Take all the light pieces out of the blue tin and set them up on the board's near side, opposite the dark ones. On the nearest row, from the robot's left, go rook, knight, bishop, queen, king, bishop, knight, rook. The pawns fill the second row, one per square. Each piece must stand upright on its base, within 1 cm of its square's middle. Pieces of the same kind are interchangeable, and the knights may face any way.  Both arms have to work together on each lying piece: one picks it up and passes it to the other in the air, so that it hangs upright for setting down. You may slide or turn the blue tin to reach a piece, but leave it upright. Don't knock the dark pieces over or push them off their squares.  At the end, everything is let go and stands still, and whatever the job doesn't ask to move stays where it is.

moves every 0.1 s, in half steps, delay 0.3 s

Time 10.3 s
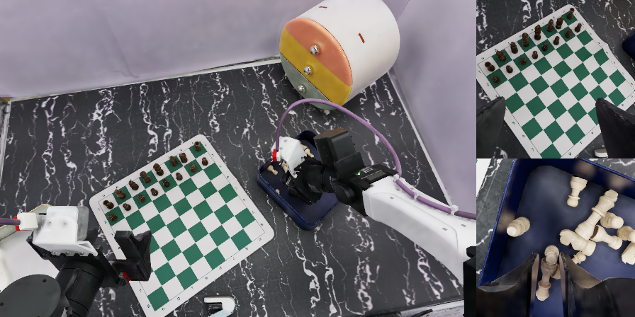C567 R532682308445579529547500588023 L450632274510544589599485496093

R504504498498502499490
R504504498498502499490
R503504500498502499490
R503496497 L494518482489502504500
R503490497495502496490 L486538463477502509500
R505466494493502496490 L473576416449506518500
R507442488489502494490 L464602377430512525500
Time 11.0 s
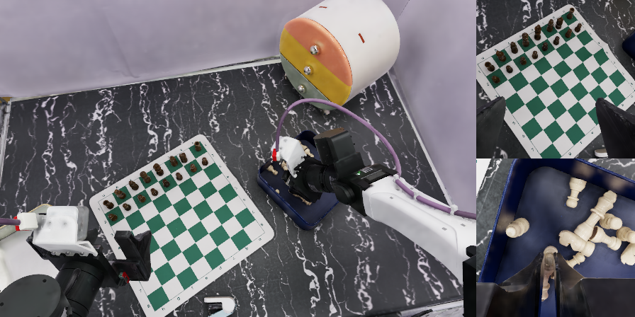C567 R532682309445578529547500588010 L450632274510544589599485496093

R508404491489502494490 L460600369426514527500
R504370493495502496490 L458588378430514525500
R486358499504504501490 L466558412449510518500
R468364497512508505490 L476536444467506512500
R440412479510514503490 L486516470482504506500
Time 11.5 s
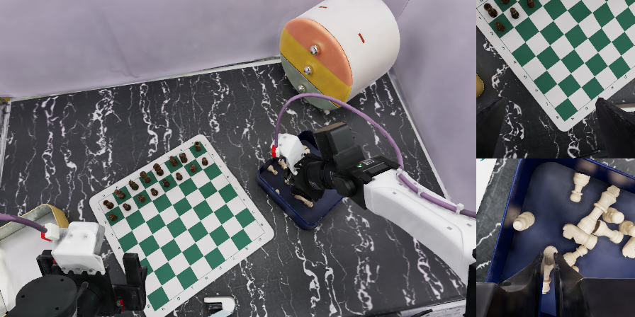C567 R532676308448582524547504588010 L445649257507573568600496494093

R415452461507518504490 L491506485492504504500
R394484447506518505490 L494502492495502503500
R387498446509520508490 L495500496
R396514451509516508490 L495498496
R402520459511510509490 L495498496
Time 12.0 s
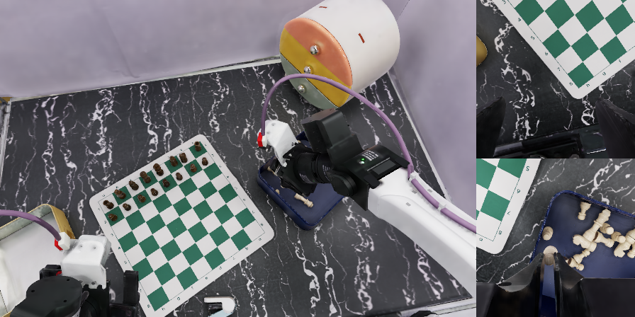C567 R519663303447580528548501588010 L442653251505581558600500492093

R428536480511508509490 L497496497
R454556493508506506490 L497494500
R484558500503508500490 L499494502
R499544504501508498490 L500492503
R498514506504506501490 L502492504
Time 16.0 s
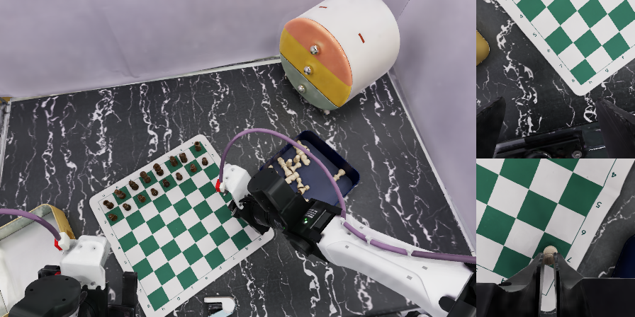C567 R502680292442575532550502587010 L442653251504582557600501492093

R500506500
R499502502500500500514
R499500502500500500513
R500502500498500499511
hold
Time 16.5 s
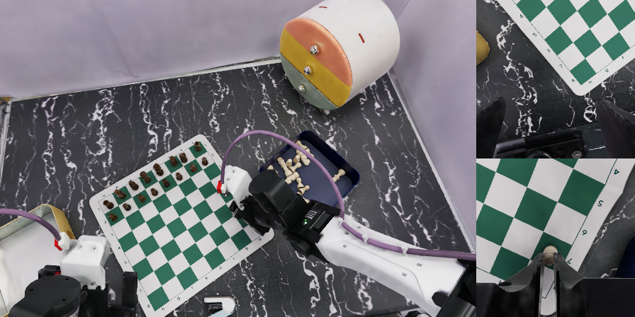C567 R502681292441574532550502587011 L442653251504582557600501492093

hold
hold
R500488500
R500480500497500497500
R505460497494492495500
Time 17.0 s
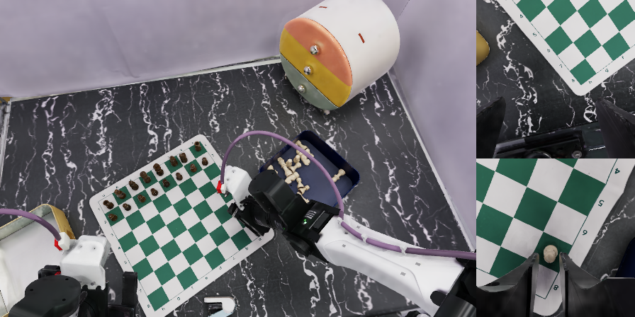C567 R503682292441574532550502587022 L442653251504582557600501492093

R509438495491484492500
R517422496493460496500
R528418492496436499500
R542428490498412506500
R549438491500398513500
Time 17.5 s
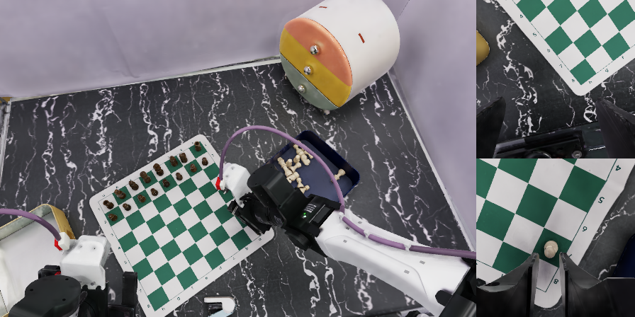C567 R503679292443577527548505588022 L442653251504582557600501492093

R553450489499394520500
R555464486498394524500
R557472477494398529500
R560468471494400536500
R556466482500408541500
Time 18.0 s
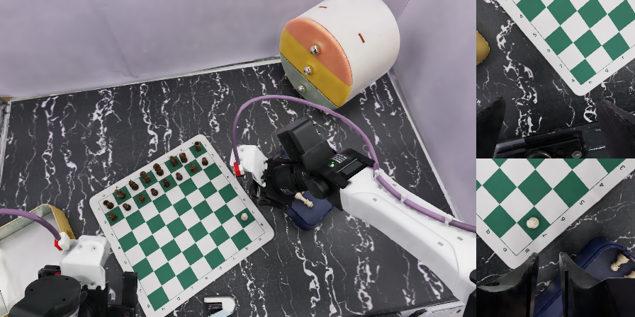C567 R512667299433574501508505600022 L442653251504582557600501492093

R553466489504414545500
R542488496498438537500
R530506501493460528500
R514512486488478518500
R502506476487488513500
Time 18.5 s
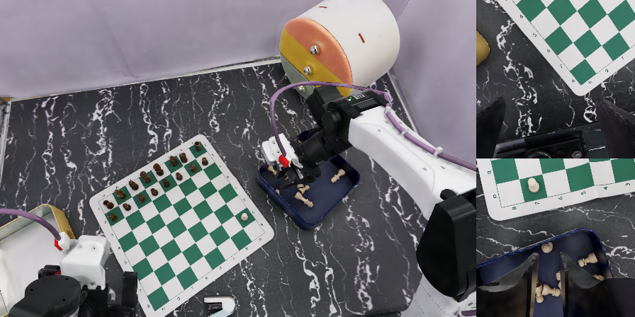C567 R523666307430564469459499591022 L442653251504582557600501492093

R493490471490492510500
R492482472490496510500
R493482474489496507500
R494482472488498505500
R494484472486498504500
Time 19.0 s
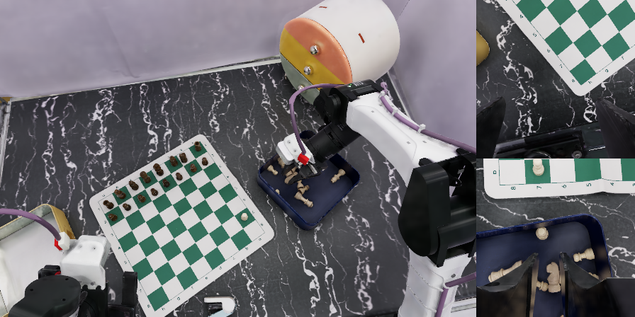C567 R527671309429559461448495586022 L442653251504582557600501492093

R494484472486498504500
R496484473486498504500
R497488479490500502500
R499492486493500502500
R499496494
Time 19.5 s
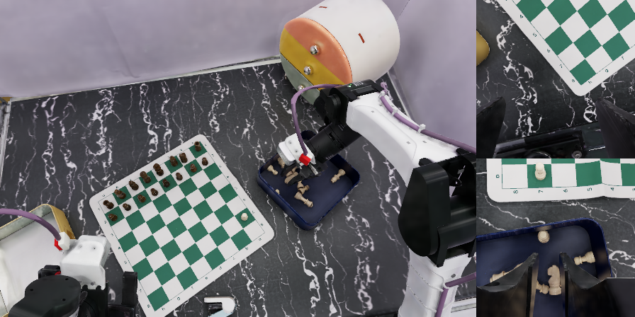C567 R526670308429557459448495585022 L442653251504582557600501492093

hold
hold
hold
hold
hold
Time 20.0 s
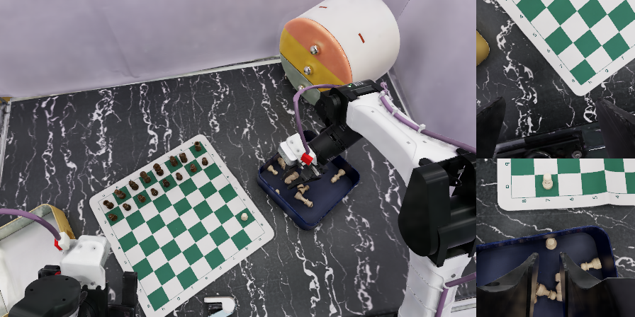C567 R526669306428554457448498585022 L442653251504582557600501492093

R494510501
R489518501
R487526497497498500500
R485532493
R488530490493498499500
R491524492
R494516495
R494512498
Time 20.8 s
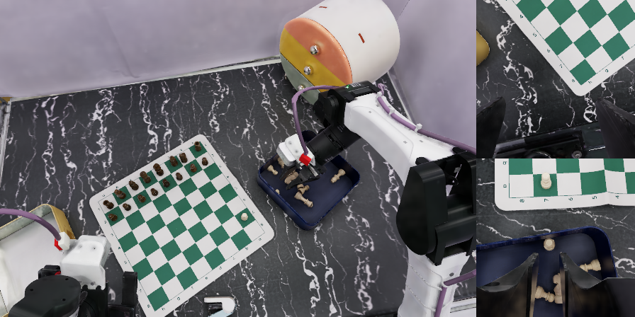C567 R525671306428554456447498585022 L442653251504582557600501492093

R494510498
R494510498
R495510496
R497508497
R498510499500502500500
R496512502
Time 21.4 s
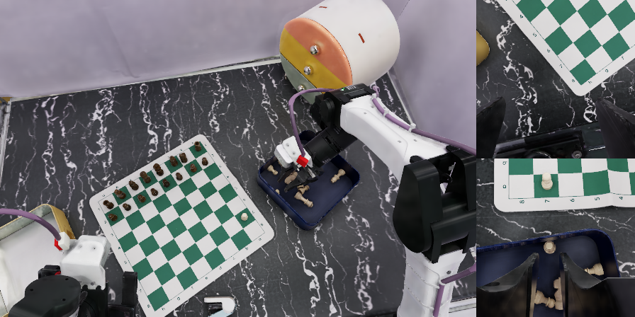C567 R524673306428553456447499585022 L442653251504582557600501492093

R493522502
R491530505504502501500
R489538501
R490542500
R493532499502500501500
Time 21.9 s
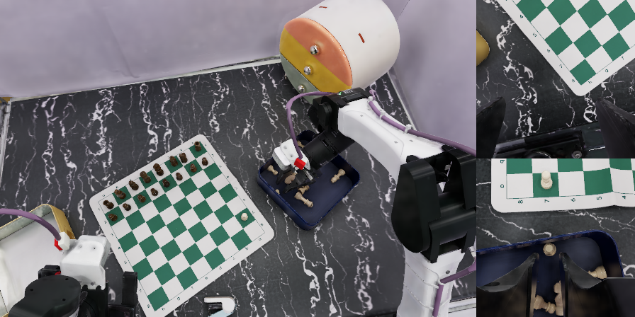C567 R523676305428553456447499585022 L442653251504582557600501492093

R494520498500500500500
R497510500
hold
R500500500500500500477
R500498500500500500477
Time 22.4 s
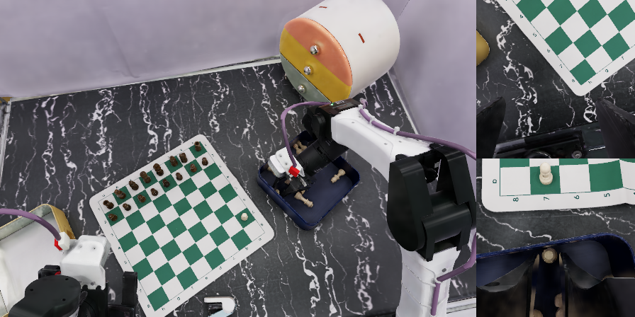C567 R522682304428553456447499585022 L442653251504582557600501492093

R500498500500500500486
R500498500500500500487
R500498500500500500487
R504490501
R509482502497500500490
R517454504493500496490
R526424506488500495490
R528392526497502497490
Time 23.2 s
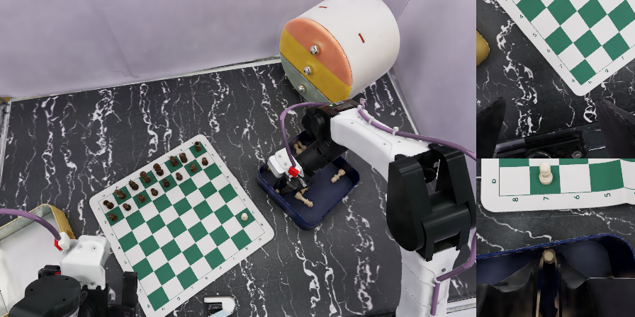C567 R522682304428553456447500585014 L442653251504582557600501492093

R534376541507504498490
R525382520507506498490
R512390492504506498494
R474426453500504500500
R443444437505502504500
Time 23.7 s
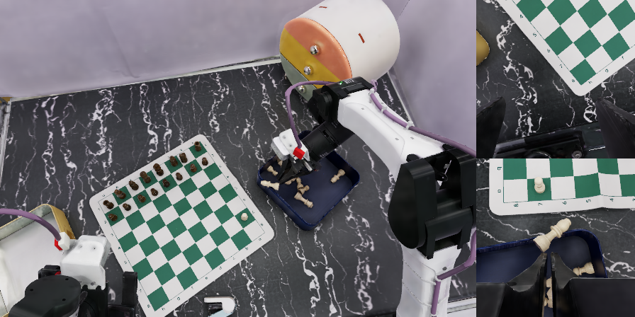C567 R523668309427553457449500586003 L442653251504582557600501492093

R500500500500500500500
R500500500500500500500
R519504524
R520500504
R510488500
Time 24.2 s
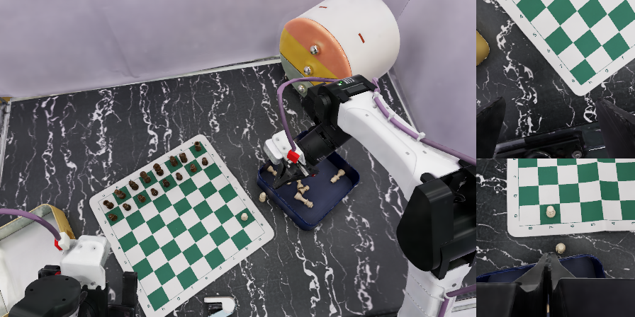C567 R519661303428553455448502586000 L442653251504582557600501492093

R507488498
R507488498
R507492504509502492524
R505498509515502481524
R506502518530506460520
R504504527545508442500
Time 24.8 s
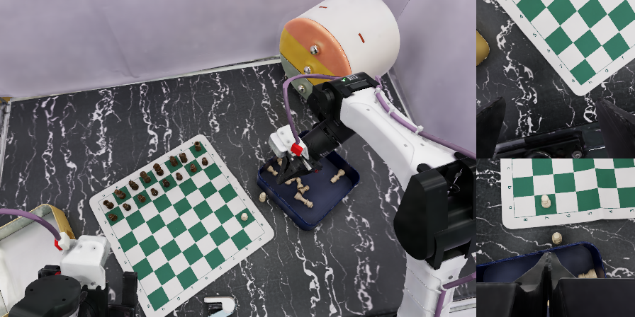C567 R521663305427552456451504587002 L442653251504582557600501492093

R505500519557508425500
R508498519561508416500
R512498520563510414500
R515498525564510413500
R516498528564512415500
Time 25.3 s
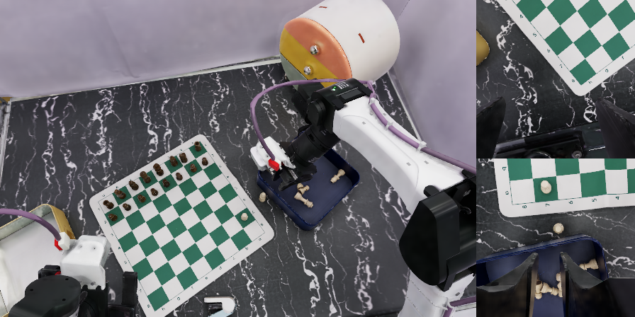C567 R520664303443574465451503587023 L442653251504582557600501492093

R516490531567510415500
R504484537568508424500
R493484541567506431500
R489510532549504447500
R488532521533502460500
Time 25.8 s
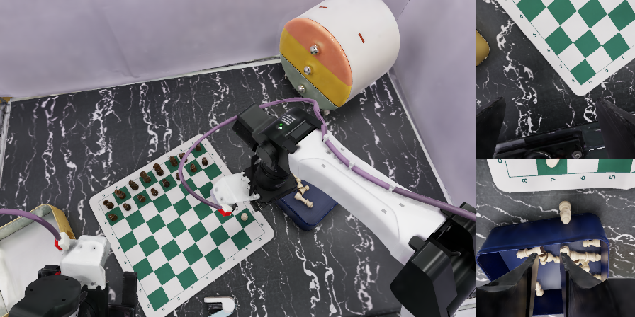C567 R518665300486599490449501586023 L442653251504582557600501492093

R499532520523502475500
R502522523518502484500
R504508527518502491500
R503504525515502494500
R502506523514502493500
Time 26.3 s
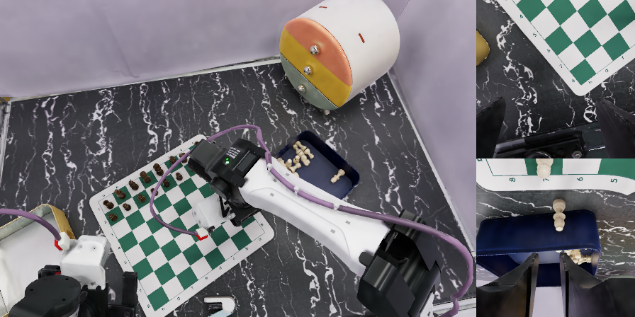C567 R514670299512599507446500584023 L442653251504582557600501492093

R502504520512502495500
R502504520512502495500
R502504520512500495500
R502504517511500493500
R503504513507500495500
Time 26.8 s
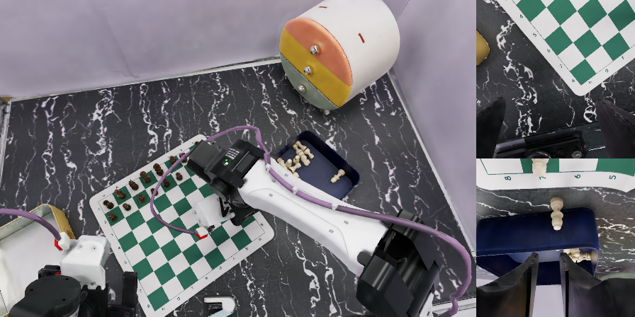C567 R514670300513599509447499585023 L442653251504582557600501492093

R502502507
R499498504
R499496502
hold
hold
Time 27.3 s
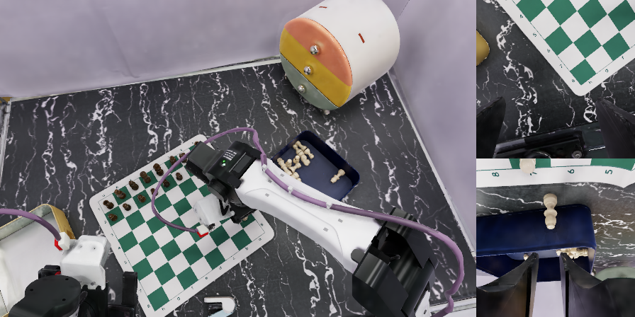C567 R514671302516598514447497585023 L442653251504582557600501492093

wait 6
R497502500
R494508501
R492518501
R490530500
R491534498497500500500
R497536495
R501530493494500498500
R504524493
